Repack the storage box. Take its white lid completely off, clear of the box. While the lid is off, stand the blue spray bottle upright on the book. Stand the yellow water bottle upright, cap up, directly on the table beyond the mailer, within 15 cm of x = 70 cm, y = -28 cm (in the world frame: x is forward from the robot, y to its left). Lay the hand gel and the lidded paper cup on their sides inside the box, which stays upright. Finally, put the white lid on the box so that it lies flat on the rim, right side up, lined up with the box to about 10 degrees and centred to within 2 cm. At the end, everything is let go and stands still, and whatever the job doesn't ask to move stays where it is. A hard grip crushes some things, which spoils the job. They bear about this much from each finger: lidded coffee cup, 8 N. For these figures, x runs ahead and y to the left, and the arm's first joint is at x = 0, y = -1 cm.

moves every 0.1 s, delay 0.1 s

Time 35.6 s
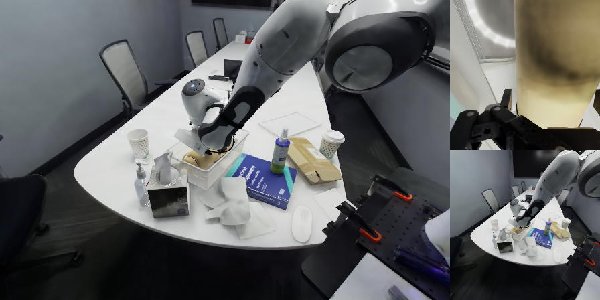C536 R492635437514589543422484560088e556510346

R495510504
R495510504
R495509504
R495509504
R495509504
R496509504
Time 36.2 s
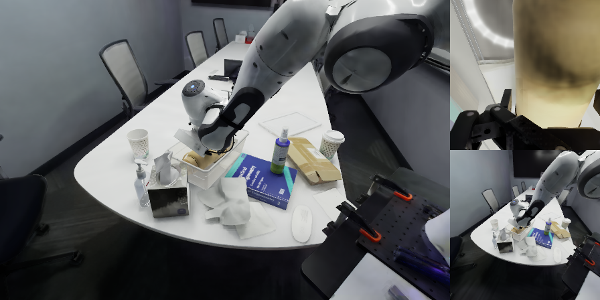C536 R492635438513589543422483560088e556511346

R498507503
R499504502
hold
hold
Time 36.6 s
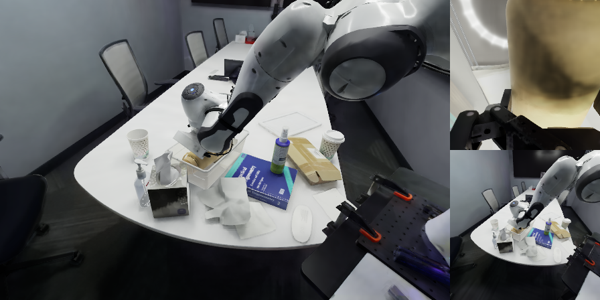C536 R491637439513589543422482560088e556513347

hold
R501499500500500500460
R501500500500500500460
R501500500500500500460
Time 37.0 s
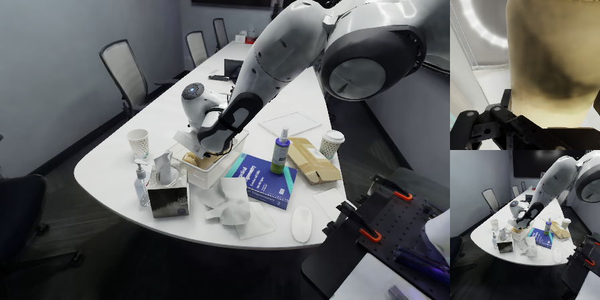C536 R491637439513589543422482560088e556513347

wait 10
R501498500
R500496500
R500491500
R499485500
R499472500
R500460500
R500448500
R502439499
R504443497
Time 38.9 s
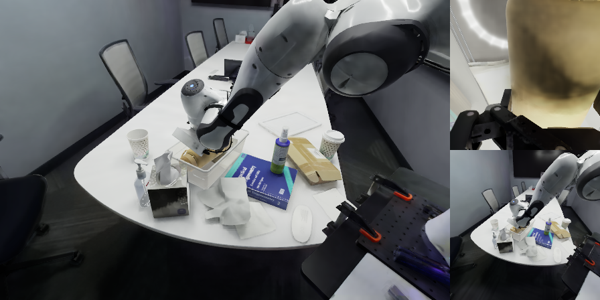C536 R489632440511589543423480560088e557510346

R507450495
R508462495500499497490
R509471495500498497490
R508476496500498497490
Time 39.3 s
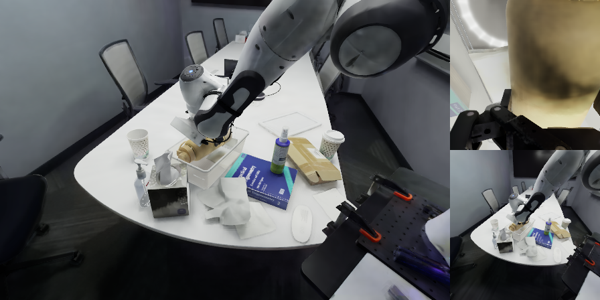C536 R489625439511590543423480561088e557504346

R507477498501498497490
R506477499501498497490
R505476499501498498490
R504477499
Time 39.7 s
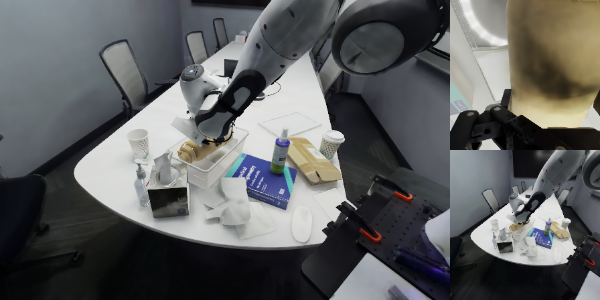C536 R490624439512589543423481560088e557502345

R503482498
R503489499
R502496500
hold
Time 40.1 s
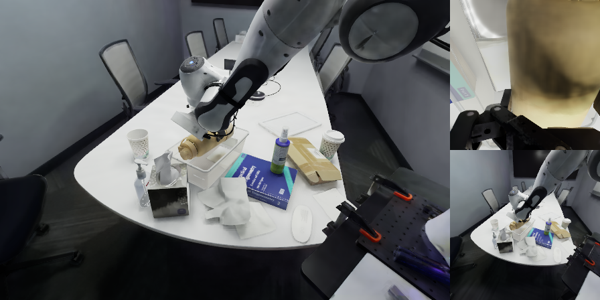C536 R491618438512590543422482560088e558499343

R500503502
R498503502
R497502502
R496502502
